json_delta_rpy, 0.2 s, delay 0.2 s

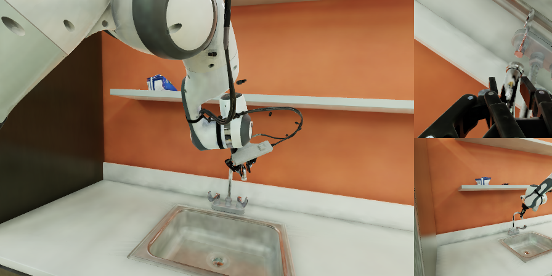R 740 -281 205, 53 -13 -84, -44 80 -40, 34. Camera -76 -352 454, 95 28 -15, 29 -96 5

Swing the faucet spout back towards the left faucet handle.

{"arm": {"position": {"x": 0.1, "y": 0.3, "z": 0.2}, "grip": 0.39}}
